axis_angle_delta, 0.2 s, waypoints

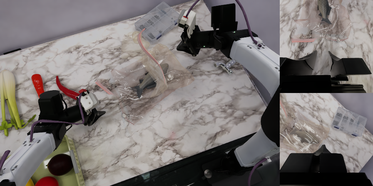R 472 -284 134, 59 56 -58, 71 -70 4, 0. L 367 90 50, 22 -85 -47, -97 -24 -1, 44. Camera 143 -10 743, 31 -10 -95, -33 -94 -1

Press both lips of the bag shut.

right position: -0.8 0.6 -0.5; rotation: 0.36 0.91 0.18 2.8
left position: -1.5 -1.7 0.0; rotation: -0.22 0.15 -0.97 6.9; gripper: 4.5
